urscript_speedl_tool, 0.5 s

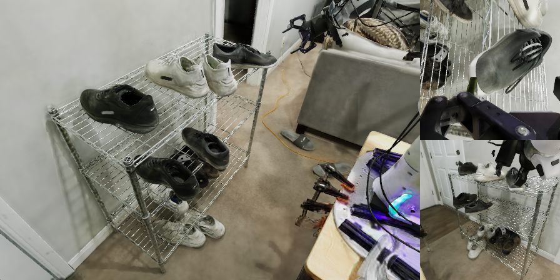R 330 395 1042, -86 49 -11, -50 -81 30, 88. Camera 634, 0 68 74, 100 -1 0

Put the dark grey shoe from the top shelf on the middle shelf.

speedl(in_tool([-0.043, -0.098, 0.013, -0.90, 0.04, -0.45]), a=5)
rq_move(1)
